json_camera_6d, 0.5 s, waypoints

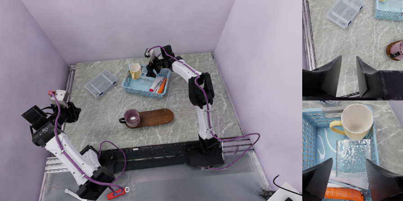R -14 -200 1026, -80 3 60, 29 -85 44, 71. L -370 41 755, 14 -55 83, 99 11 -9, 34. Camera 940, -2 -47 -88
{"right": {"position": [-0.014, -0.200, 1.026], "rotation": [-0.519, -0.525, -0.674, 0.294, -0.851, 0.436], "gripper": 0.071}, "left": {"position": [-0.370, 0.041, 0.755], "rotation": [0.040, -0.831, -0.555, 0.989, 0.111, -0.095], "gripper": 0.034}}

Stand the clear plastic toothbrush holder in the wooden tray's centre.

{"right": {"position": [-0.030, -0.184, 1.052], "rotation": [-0.522, -0.539, -0.661, 0.300, -0.841, 0.450], "gripper": 0.070}, "left": {"position": [-0.370, 0.041, 0.755], "rotation": [0.040, -0.831, -0.555, 0.989, 0.111, -0.095], "gripper": 0.034}}
